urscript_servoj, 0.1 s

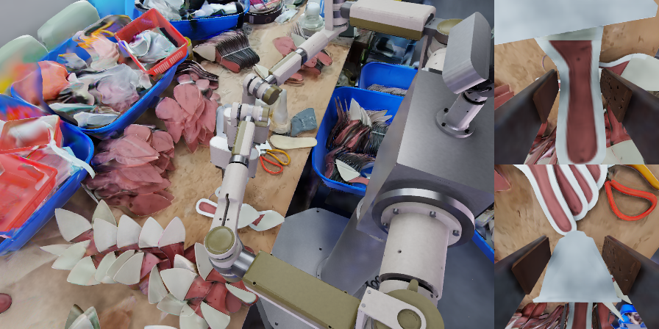R joints -13 71 -89 -103 -80 -27, 488 -123 115, 4 10 -99, -99 -13 -5, 59. L joints 12 98 -67 -76 94 15, 463 16 121, 0 13 -99, -100 0 0, 48. Camera 175 547 1073, 24 -53 -81, -91 -41 0
servoj([-0.2250, 1.2384, -1.5599, -1.7894, -1.3892, -0.4670]) # right
rq_move(77) # right
servoj([0.2161, 1.7135, -1.1640, -1.3308, 1.6447, 0.2600]) # left
rq_move(108) # left

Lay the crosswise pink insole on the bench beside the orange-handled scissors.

servoj([-0.2270, 1.2373, -1.5619, -1.7938, -1.3882, -0.4707]) # right
rq_move(157) # right
rq_move(177) # left
